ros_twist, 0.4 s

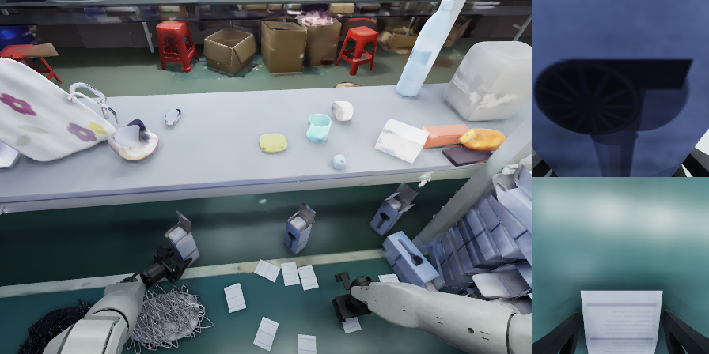R 400 -239 13, 0 0 -100, 23 -97 0, 65. L 589 349 44, 72 -62 -31, -65 -76 0, 69. Base. Camera 159 59 990, 66 -2 -75, 0 -100 2

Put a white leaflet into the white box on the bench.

right_twist: {linear: {x: 0.000, y: 0.000, z: 0.000}, angular: {x: 0.00, y: 0.00, z: 0.00}}
right_gripper: {position: 0.056}
left_twist: {linear: {x: 0.001, y: -0.002, z: -0.003}, angular: {x: 0.00, y: 0.03, z: 0.00}}
left_gripper: {position: 0.063}
cmd_vel: {linear: {x: 0.000, y: 0.000}, angular: {z: 0.000}}
